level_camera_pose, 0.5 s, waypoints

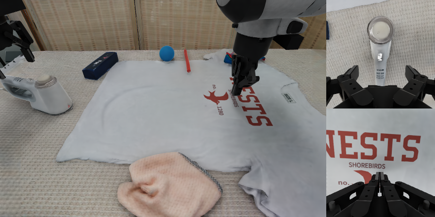R 198 289 392, 0 100 -1, 1 -1 -100, 1. L -395 217 412, 0 100 0, -26 0 -97, 85. Camera 346, -2 67 74, 100 3 0
R549572348500600499501499400001 L401554353500600500474500403085

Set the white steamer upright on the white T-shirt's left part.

R550572348500600500501500400000 L399568354500600500474500403085
